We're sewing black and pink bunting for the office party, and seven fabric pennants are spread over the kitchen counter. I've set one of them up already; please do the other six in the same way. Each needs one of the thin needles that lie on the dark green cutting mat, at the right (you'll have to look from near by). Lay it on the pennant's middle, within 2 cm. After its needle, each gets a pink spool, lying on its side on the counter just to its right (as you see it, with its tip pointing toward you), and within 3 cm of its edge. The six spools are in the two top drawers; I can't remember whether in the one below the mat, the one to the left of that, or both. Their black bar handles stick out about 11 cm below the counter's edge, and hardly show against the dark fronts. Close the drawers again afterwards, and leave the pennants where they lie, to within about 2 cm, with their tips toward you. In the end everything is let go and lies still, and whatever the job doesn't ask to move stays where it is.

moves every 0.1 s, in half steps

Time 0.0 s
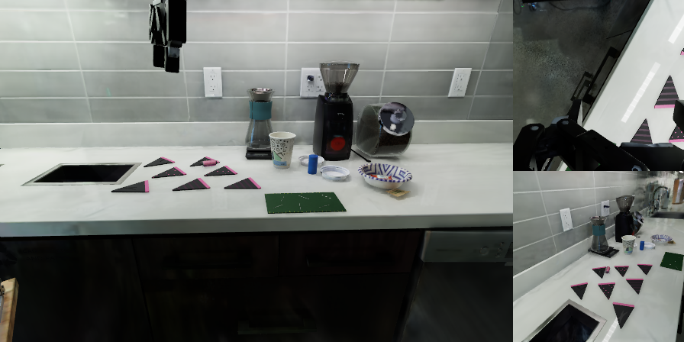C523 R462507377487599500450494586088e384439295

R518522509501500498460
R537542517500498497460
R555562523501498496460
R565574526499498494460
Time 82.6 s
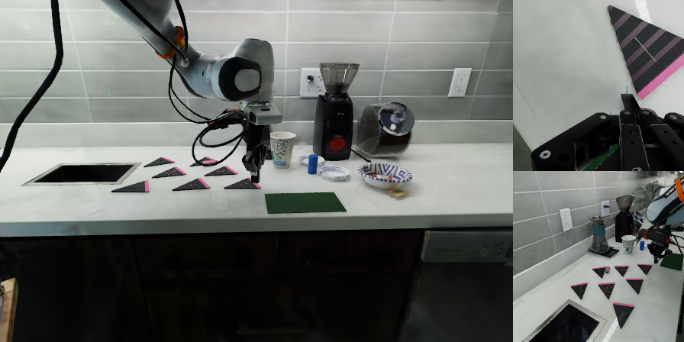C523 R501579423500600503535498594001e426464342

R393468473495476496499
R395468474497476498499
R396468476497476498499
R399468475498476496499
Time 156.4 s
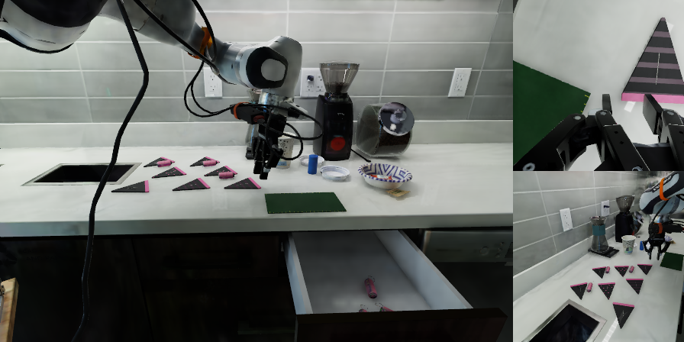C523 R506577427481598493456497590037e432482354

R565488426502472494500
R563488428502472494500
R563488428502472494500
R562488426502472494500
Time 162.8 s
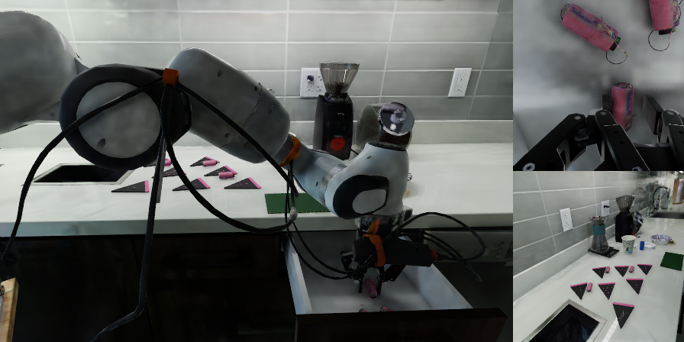C523 R570626371505600498401506515037e462516332

R510500500
R508500499
R507502500
R504504501501498498463
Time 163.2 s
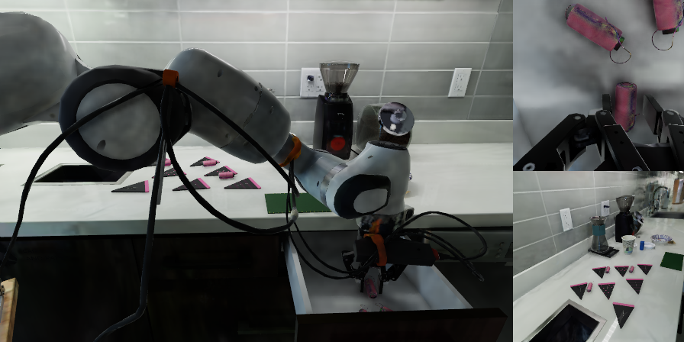C523 R570626371506600499401506515035e462516331

R503504502500498500463
R502502501500498500467
R502500501500498500476
R500500500500498500481
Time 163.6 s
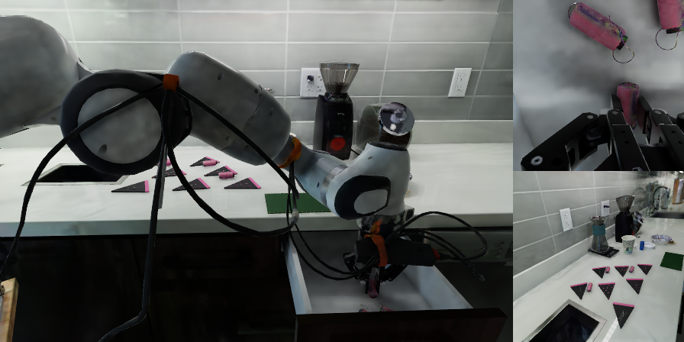C523 R571626371507600499401507515019e462517331

R499500502500500500481
R497500500500500500481
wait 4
R497482500
R494464501
R492418501
R487374500
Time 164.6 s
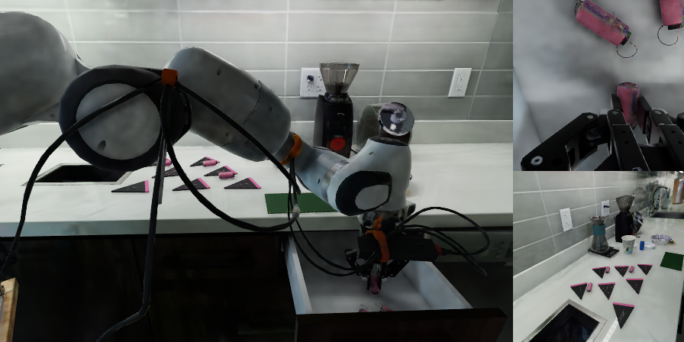C523 R572622372508600499401508515019e462514331

R476342499500504503490
R462326497498508506490
R450324498498516509490
R444330496498524509490
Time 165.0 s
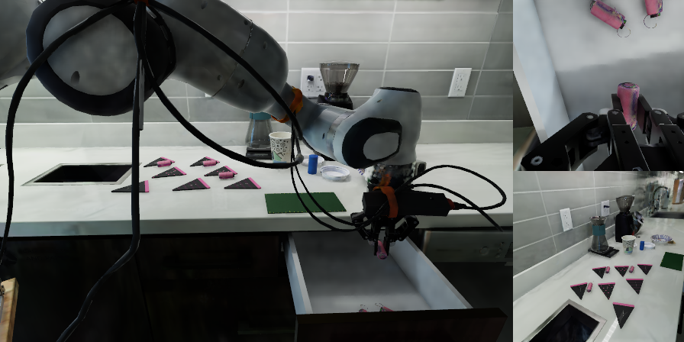C523 R573597374508600501402508518019e459500331

R433342500497530508490
R426352503498532506490
R414388509496530505490
R404418512496526505490
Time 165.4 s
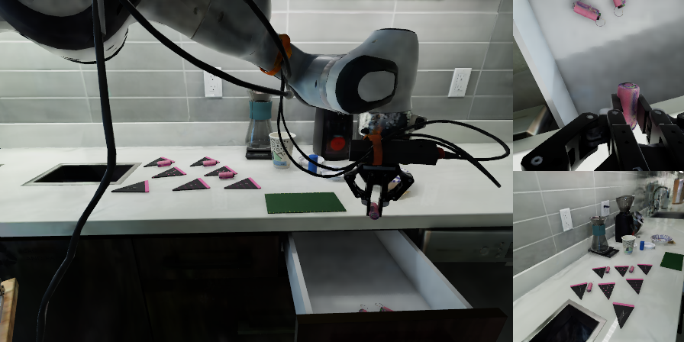C523 R566576379507600501405507531019e453485331

R395456514495524506490
R391478516495524506490
R391490516496524505490
R395492517496524502490
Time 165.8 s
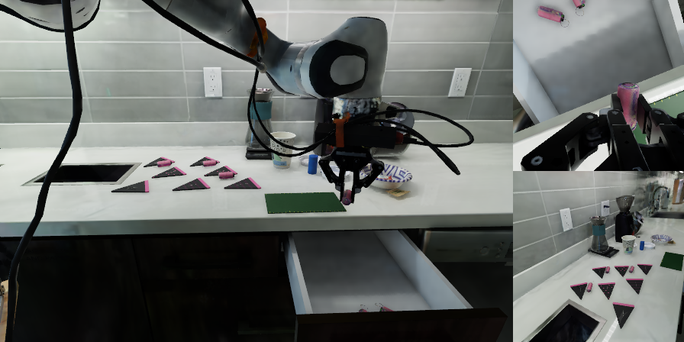C523 R553573386504600500408504540019e446476334

R398492517497524500490
R400490518498524499490
R401490516498524499490
R402490515500524497490
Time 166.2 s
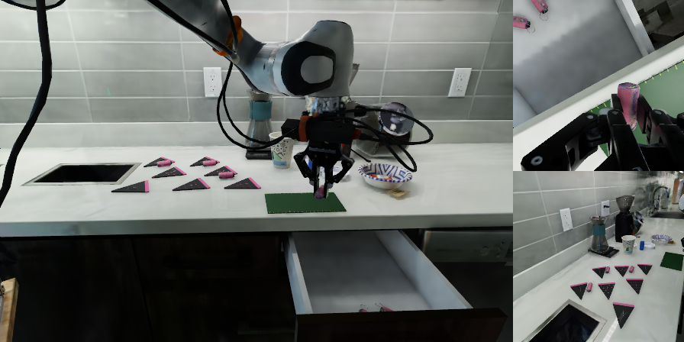C523 R540574393503600499413503549019e439470335

R404490516501524498490
R404490516501524498490
R404490516500524500490
R405490514498524499490
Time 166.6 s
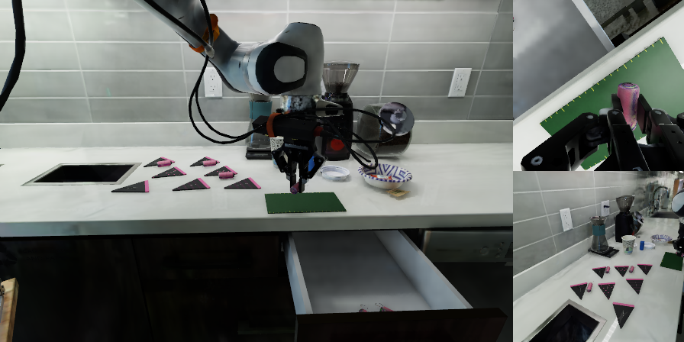C523 R527574400502600499418502557019e433465336

R407490516500524497490
R408490517500524497490
R408490517501524498490
R411490516501524498490
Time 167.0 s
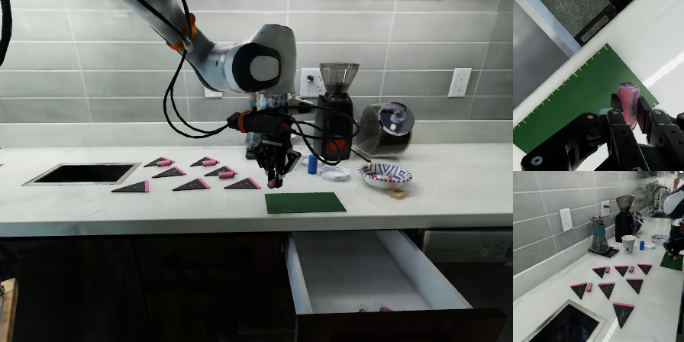C523 R514574407502600499424502565019e427461337

R411490516501524498490
R411492516501524498490
R413492517501524498490
R411492519501524498490
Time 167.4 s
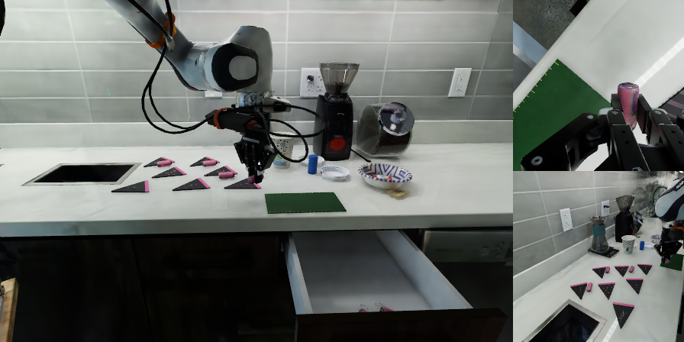C523 R501574414502600499430502572019e422459338

R411492519501524498490
R413492520501524498490
R413492520501522498490
R413492520503522500490
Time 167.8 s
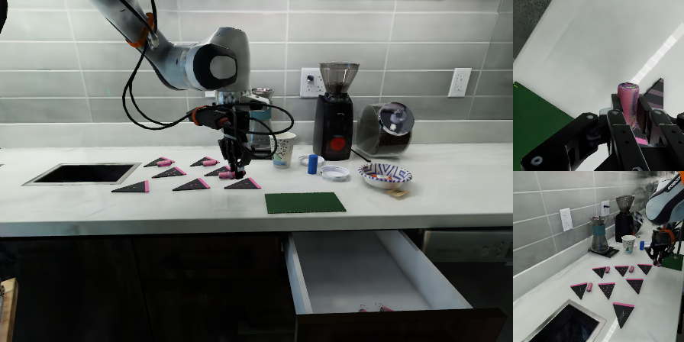C523 R489574421502600498437502578019e417457339

R412492522503524500490
R415492521503524500490
R415492521502524501490
R415494521502524501490
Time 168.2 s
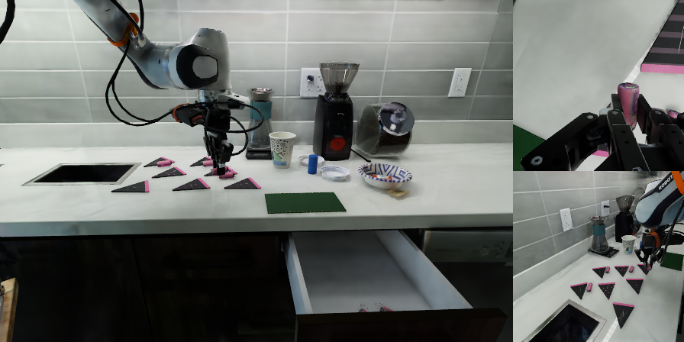C523 R476574428501600499445501584019e413456340

R416494523500524500490
R416494523501524498490
R415494524501524498490
R416494523503524500490
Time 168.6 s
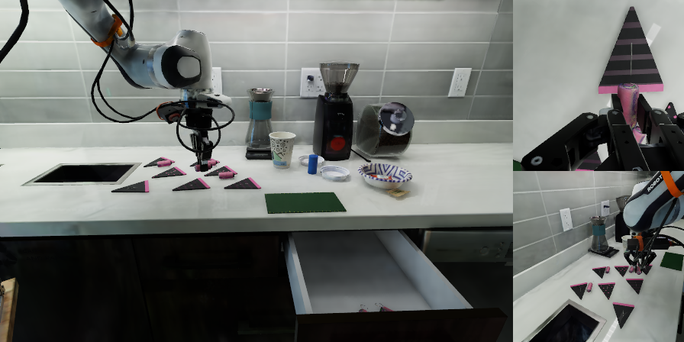C523 R465575434501600499452501588019e410456341

R418494524503524500490
R419494522502524501490
R421496523502524501490
R422498525502524501490
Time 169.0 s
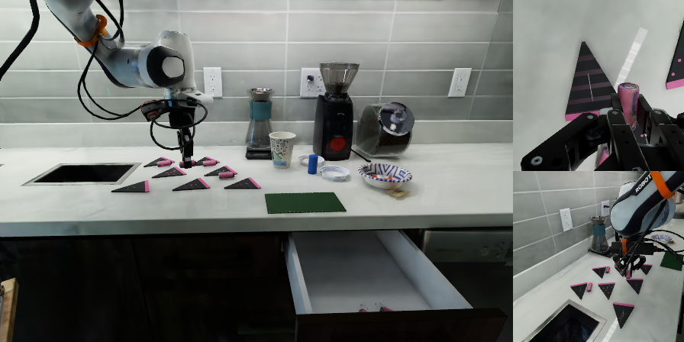C523 R450575441500600499462501592019e406456343

R446498512500518500490
R454508511500518500490
R462516511500516500490
R464522511500516500490
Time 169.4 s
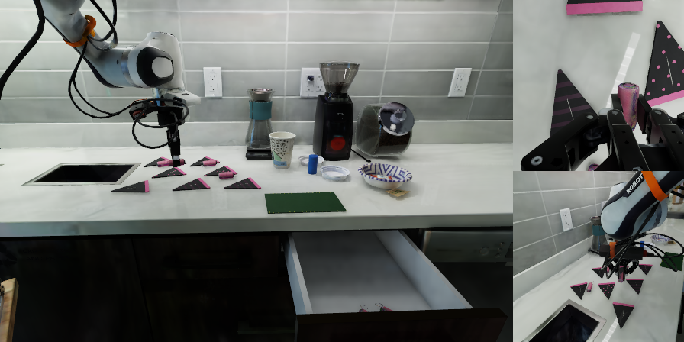C523 R442575444500600500467500595019e404456344

R476520509501514498490
R486524505501510498490
R497526500501508498490
R502528497500508500490
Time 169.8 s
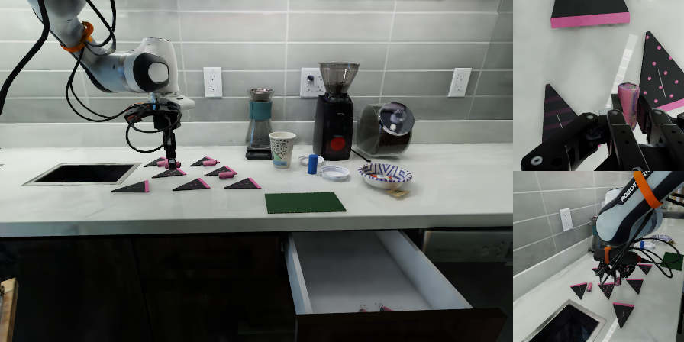C523 R439578446500600500470500596019e403457346

R501528496500508500490
R501526496500506500490
R500524497502506501490
R500522497502506501490
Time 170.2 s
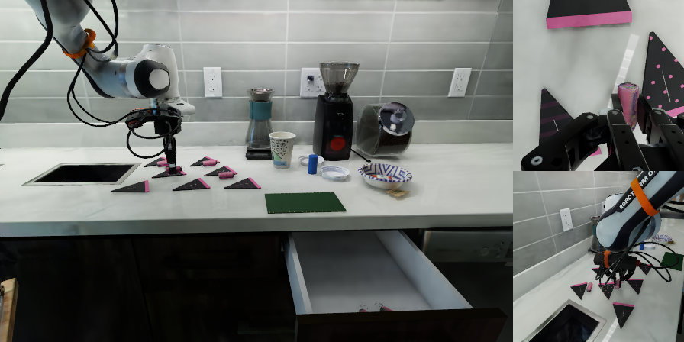C523 R439582446500600499471501596019e403458348

R500520497502506501490
R499516494502506501490
R499510494502506501490
R499506494502506501490
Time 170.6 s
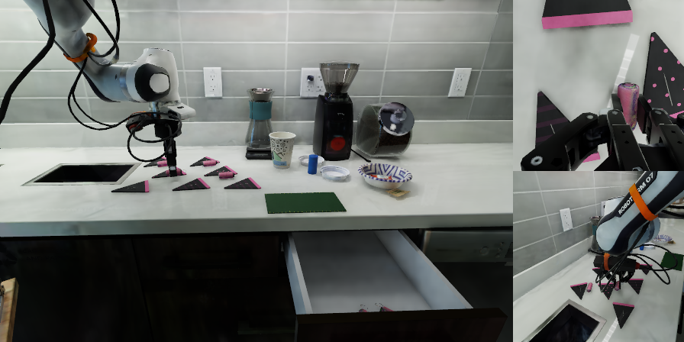C523 R438584446500600500471501596019e403459349

R499502494502506501490
R500502493502506501490
R500502493502506501490
R500502493
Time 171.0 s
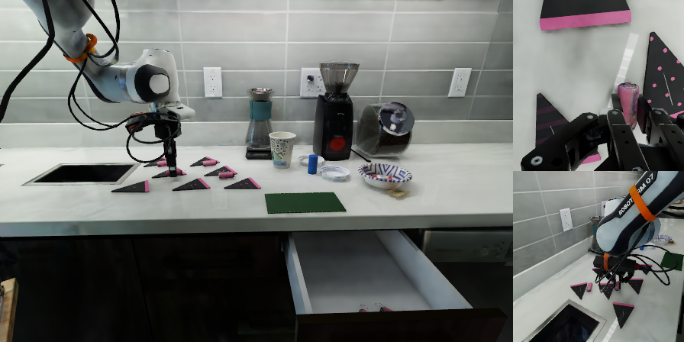C523 R438584446500600500472500596019e403459349

R500500493
R502498494
R501496496
R501494496
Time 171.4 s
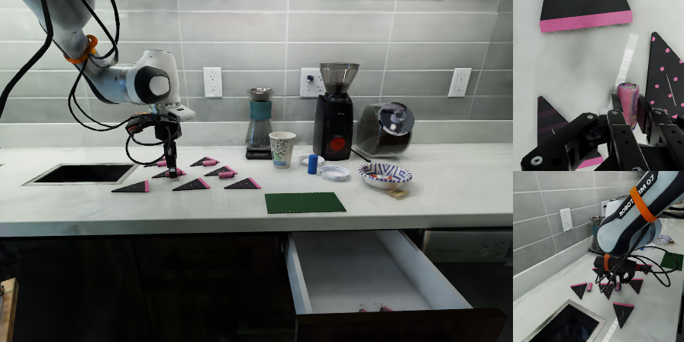C523 R439585446500600500474500596019e403459348

R500494497
R500494497
R498496499
hold
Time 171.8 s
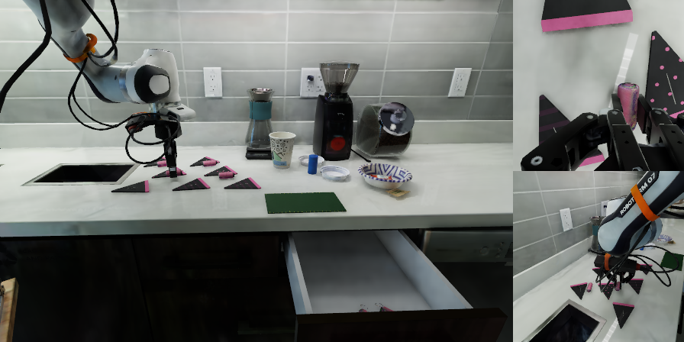C523 R439584446500600501474499597019e403459348

hold
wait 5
R500510500
R500520500
R500518500500500500514
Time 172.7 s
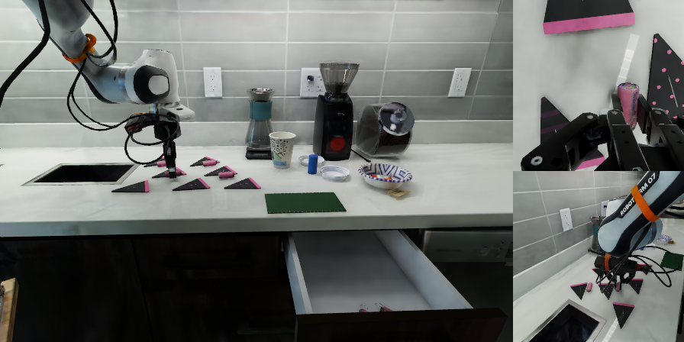C523 R438585445500600500474500596019e403459348

R500516503500500500509
R502512507500500500509
R502510507
R503510510
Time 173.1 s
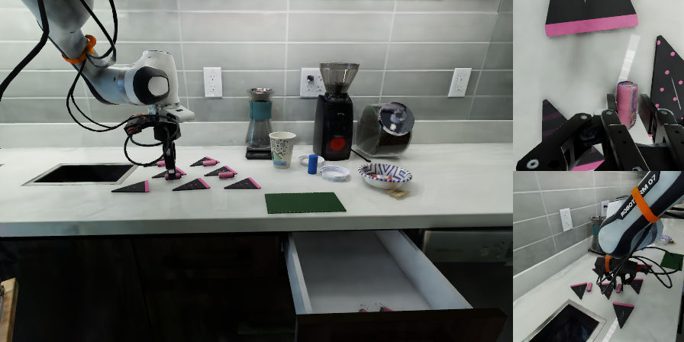C523 R438585444500600500474500597028e403459348

R503510510
R503510510
R504508508
R502506507
R502502507
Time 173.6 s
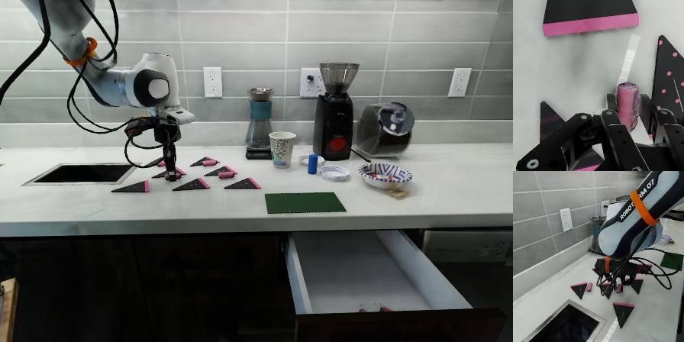C523 R438587445500600500474500597028e403459349

R502498507
R502476507
R500454503
R518436486499496502500
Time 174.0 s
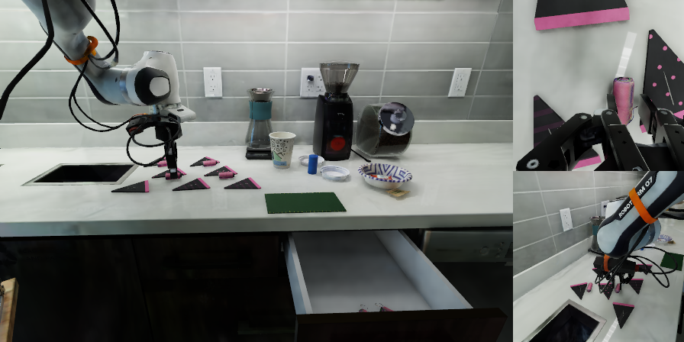C523 R439585447500600501474499597028e403459348

R533424465496494502500
R554434443494488505540
R567452430494484508540
R571472423494482508537
